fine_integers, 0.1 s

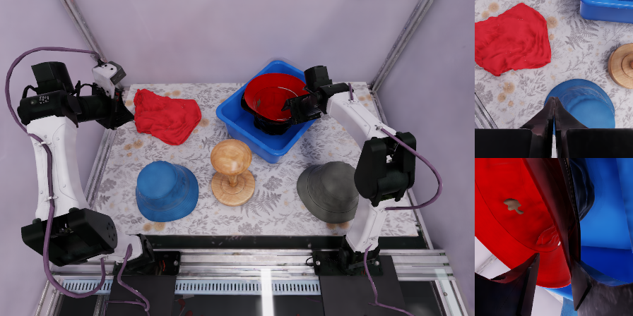R 470 -147 154, 50 18 -85, -80 -27 -53, 34. L 339 321 313, 66 -48 -58, -58 -81 1, 0. Camera -123 12 859, 51 2 -86, 0 -100 -2
47003,-14713,15416,-21507,15424,-4262,3446,33934,32125,31349,24424,-7728,12492,0

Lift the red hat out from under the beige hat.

46806,-14783,14806,-21560,15431,-4329,1994,33935,32124,31352,24424,-7728,12493,0
